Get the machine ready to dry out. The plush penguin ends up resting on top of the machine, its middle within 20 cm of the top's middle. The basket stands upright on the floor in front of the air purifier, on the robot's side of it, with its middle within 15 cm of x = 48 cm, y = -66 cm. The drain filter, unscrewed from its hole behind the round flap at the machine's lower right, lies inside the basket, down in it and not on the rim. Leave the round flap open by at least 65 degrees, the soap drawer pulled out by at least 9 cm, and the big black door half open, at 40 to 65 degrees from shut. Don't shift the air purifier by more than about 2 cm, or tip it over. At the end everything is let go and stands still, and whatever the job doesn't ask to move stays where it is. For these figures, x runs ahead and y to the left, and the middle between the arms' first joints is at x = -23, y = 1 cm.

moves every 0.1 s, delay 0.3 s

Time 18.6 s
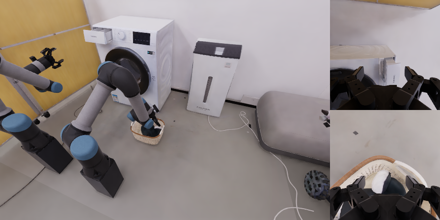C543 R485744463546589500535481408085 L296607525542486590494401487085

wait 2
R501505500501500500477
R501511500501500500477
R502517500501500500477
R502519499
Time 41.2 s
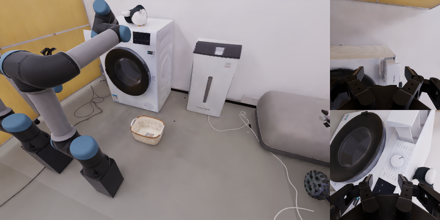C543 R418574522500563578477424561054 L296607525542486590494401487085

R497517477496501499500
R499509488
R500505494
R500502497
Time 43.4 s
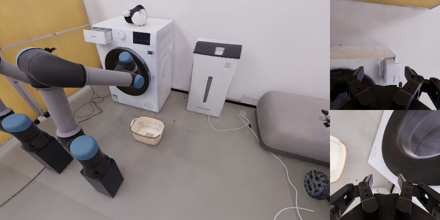C543 R449654499511584553497447585054 L296607525542486590494401487085

R518631414486514507500
R511598431489511505500
R502612409487514507500
R499583429490511505500
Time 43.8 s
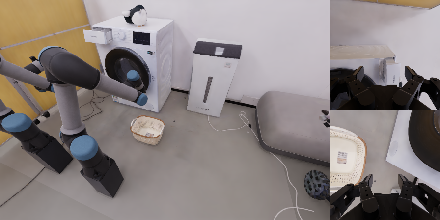C543 R457685485513590542508457590054 L296607525542486590494401487085

R489591411488513507500
R479589402487514508500
R480570420490511506500
R474563419490511507500
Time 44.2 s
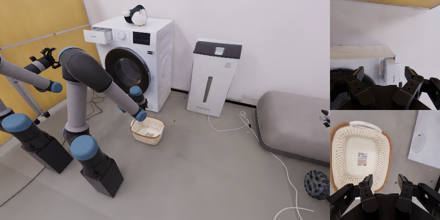C543 R459710465512594531519467592054 L296607525542486590494401487085

R473550428491510506500
R476538441493508505500
R482525459495506504500
R489515475497504502500
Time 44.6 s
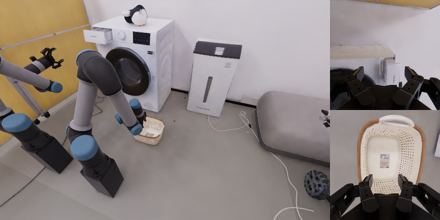C543 R454729445509597522530477593054 L296607525542486590494401487085

R494508487
R498505494
R499503497
R500502499
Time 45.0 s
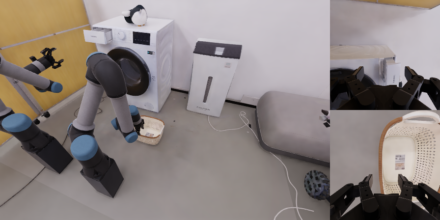C543 R449736433507598516536482592054 L296607525542486590494401487085

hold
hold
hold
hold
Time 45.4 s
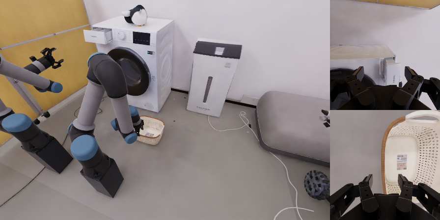C543 R449736432507599516536483592054 L296607525542486590494401487085

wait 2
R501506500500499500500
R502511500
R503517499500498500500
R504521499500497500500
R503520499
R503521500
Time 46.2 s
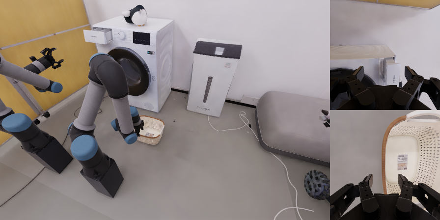C543 R449738432507599516536483592054 L296607525542486590494401487085

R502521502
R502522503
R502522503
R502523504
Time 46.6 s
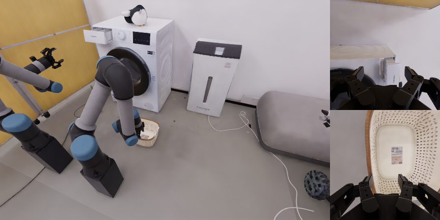C543 R449743432506599516535483592054 L296607525542486590494401487085

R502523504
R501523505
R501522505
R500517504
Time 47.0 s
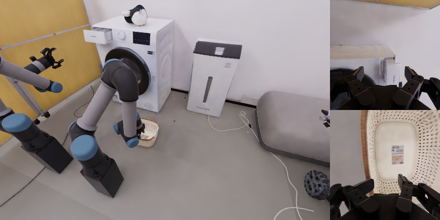C543 R450748432506599516535483592054 L296607525542486590494401487085

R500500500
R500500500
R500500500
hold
